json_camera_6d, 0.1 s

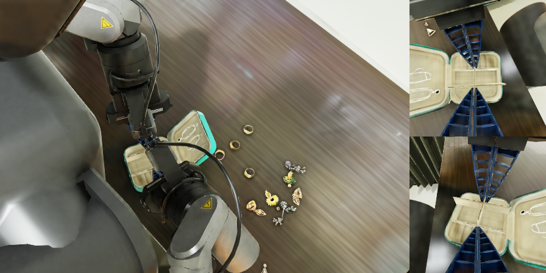R -94 72 1001, -45 -27 85, 81 -52 26, 0. L -115 14 1006, 15 82 55, -95 28 -14, 2. Camera 955, 0 -45 -89
{"right": {"position": [-0.094, 0.072, 1.001], "rotation": [-0.370, -0.809, -0.456, 0.814, -0.519, 0.261], "gripper": 0.000}, "left": {"position": [-0.115, 0.014, 1.006], "rotation": [0.271, 0.505, -0.820, -0.950, 0.277, -0.143], "gripper": 0.002}}

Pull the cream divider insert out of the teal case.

{"right": {"position": [-0.093, 0.077, 1.003], "rotation": [-0.372, -0.814, -0.446, 0.815, -0.516, 0.262], "gripper": 0.000}, "left": {"position": [-0.115, 0.010, 1.001], "rotation": [0.268, 0.504, -0.821, -0.950, 0.278, -0.140], "gripper": 0.000}}
